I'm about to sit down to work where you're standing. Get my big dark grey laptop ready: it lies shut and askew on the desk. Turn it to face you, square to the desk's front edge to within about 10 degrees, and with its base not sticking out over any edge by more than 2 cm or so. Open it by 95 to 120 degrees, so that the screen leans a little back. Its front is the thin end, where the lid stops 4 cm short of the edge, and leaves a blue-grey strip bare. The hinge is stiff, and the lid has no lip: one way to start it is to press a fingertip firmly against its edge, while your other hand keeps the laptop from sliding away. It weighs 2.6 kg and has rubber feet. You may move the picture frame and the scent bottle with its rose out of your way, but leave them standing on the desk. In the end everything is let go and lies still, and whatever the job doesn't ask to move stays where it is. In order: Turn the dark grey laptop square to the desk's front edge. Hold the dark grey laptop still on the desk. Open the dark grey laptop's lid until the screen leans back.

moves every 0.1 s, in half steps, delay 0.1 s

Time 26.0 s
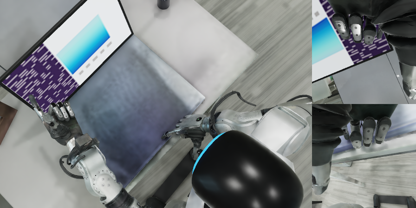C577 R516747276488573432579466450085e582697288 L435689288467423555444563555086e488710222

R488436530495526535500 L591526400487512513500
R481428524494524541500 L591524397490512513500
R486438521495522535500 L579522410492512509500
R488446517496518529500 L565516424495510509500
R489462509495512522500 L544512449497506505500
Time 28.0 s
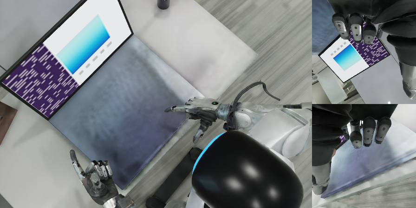C577 R514732286452563439572489431085e590689285 L458698259481427566441563552086e510707191

hold
hold
hold
hold
hold
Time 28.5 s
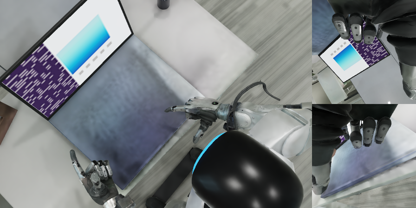C577 R514732286452563439572489431085e590689285 L458698259481427566441563552086e510707191

hold
hold
hold
hold
hold
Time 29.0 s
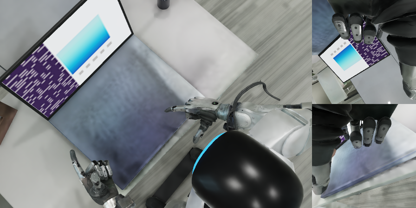C577 R514732286452563439572489431085e590689285 L458698259481427566441563552086e510707191

done
